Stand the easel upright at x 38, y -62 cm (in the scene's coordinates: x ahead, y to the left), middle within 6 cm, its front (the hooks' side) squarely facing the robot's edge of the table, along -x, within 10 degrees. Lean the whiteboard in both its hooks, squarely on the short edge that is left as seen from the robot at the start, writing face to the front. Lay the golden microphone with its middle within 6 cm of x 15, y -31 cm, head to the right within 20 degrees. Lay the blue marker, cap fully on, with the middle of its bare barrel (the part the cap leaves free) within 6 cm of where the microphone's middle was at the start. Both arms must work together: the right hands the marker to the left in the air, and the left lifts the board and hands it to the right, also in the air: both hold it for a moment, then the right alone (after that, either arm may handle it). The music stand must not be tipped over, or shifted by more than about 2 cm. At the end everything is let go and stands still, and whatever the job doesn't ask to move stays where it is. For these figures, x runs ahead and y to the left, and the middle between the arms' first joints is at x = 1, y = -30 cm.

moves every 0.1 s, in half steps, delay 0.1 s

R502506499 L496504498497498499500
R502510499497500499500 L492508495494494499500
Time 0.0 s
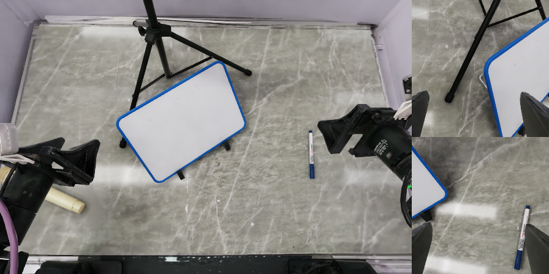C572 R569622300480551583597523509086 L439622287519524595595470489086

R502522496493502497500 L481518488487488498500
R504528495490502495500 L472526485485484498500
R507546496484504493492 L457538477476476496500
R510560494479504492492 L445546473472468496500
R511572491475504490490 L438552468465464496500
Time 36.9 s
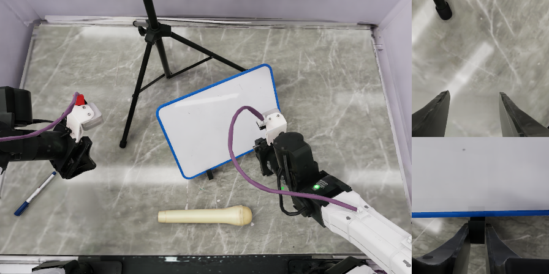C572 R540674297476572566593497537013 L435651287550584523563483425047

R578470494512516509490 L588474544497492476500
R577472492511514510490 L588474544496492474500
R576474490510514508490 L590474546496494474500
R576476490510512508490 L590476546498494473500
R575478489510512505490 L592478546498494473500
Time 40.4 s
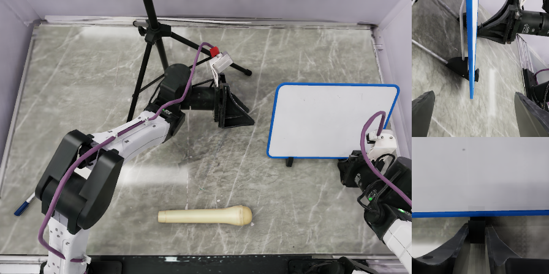C572 R598679291504566575600498496013 L529652315600505501505429430076

R492504495 L509490511505496492500
R494504494498498504531 L505490508505496492500
R494504494498500504531 L504490510505496492500
R497504495497500502528 L504492510505496492500
R502502496 L504494510504496495500
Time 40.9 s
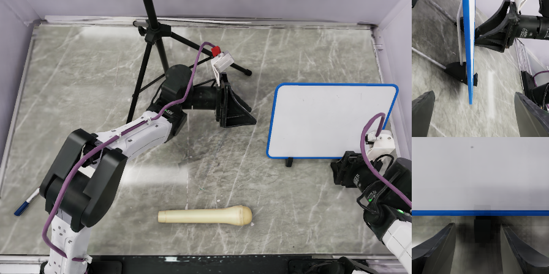C572 R596679291501566575600500498042 L530651315600503501503429430076

R506500499 L503496508
R508500497 L503494508
R509500499 L501494506
R509498499 L500498504
R508496502
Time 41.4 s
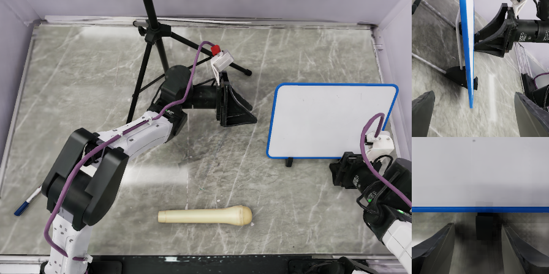C572 R596679290501567574600501498043 L530650316600501502502430428076

R507494503
R505494504
R503496505
R503494505
R501494506
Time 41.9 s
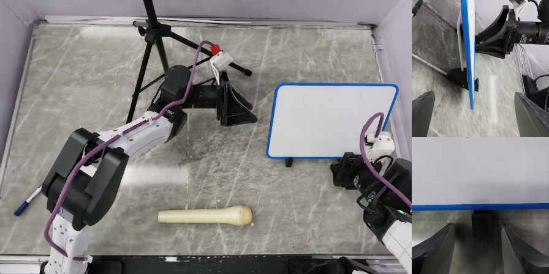C572 R597680290503568573600500497043 L530650316600501503502430428076

R501494506
R501494506
R500496504
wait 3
R500494496 L508502502
R500490493 L519502505
R498476482501500502500 L541502510498502501500
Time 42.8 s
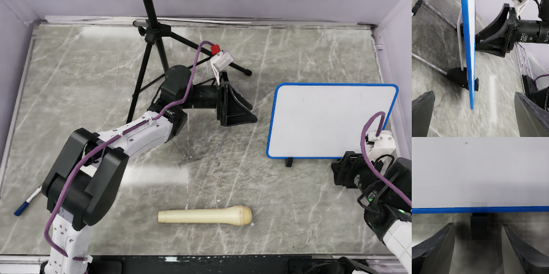C572 R597679290503567574600499497043 L530650316600501503502430428076

R496468474502500503500 L560500517
R489456467502502511500 L569500516
R481450462502502518500 L568502512
R464450461500502531507 L565504509
R454454460500502542507 L560502510
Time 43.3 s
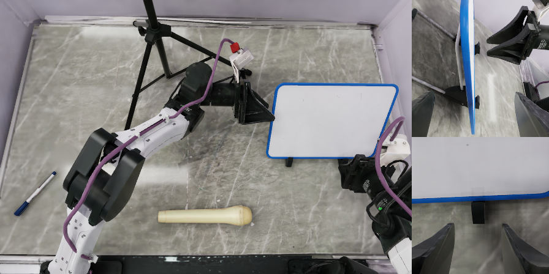C572 R598670287505563577600499494043 L541651317600501500501430428076

R443458465500504554510 L547502511
R435462467502506560506 L532502510
R429458473503506566509 L516500511
R429456476505506565506 L506498510
R446466484504504552500 L502498511
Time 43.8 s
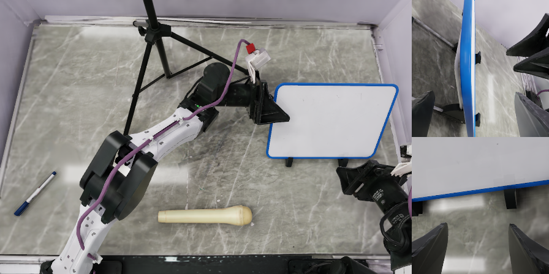C572 R591659283495558581597523489056 L550651317600502500502430429076

R449470487503504547506 L501496509
R455474488501504544506 L503496508
R459472488502504541500 L501494506
R468478490501502532500 L501496506
R471482492502500529505 L500496504
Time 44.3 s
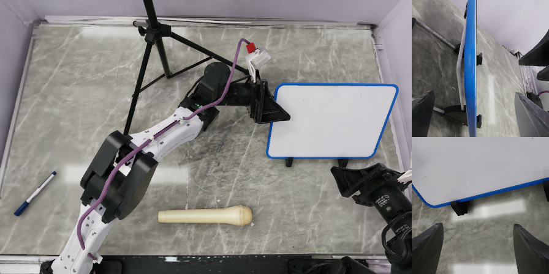C572 R584652281486552585588546486065 L550651318600502501502429429076

R475484494501500525505 L499498503
R475484494500500523500
R477486493502500522500
R480490494500498519500
R480492494500498519500
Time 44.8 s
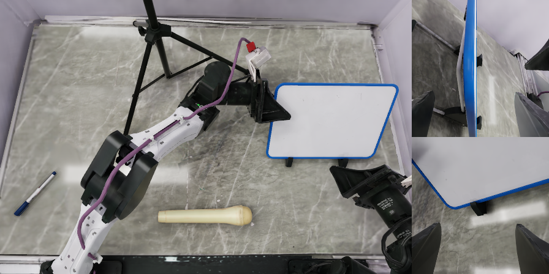C572 R581648280483547587581557485069 L551651318600502502502430429076

R480494494500498519500
R482496494498498515500
R485500495498498513500
R488504496496496509500
R491506496498496508500
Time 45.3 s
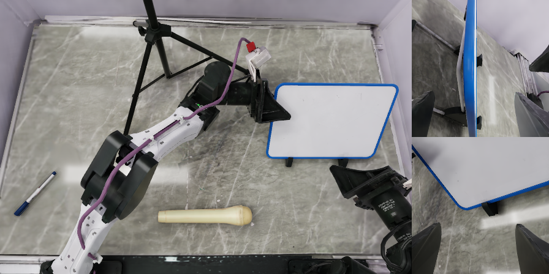C572 R580646279481545588577562485069 L551651318600502502502430429076

R491506496497496507500
R491506496497496507500
R493506497498496504500
R493508497
R496506498
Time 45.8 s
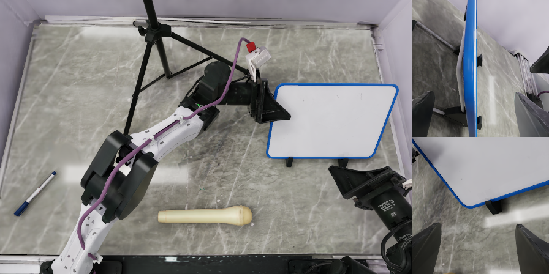C572 R579646279479544587576564486069 L551651318600502502502430429076

R499506498
R499506498
R500506500
R502506499
R502506499
R502504499
R500504500
R499504498
R499504498
R500504500
R500506500
hold
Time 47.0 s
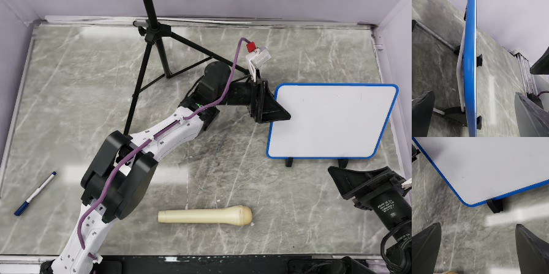C572 R579646279478544587575564486069 L551651318600502502502430429076

hold
hold
hold
hold
L500498500502502499460
L500498500500502500460
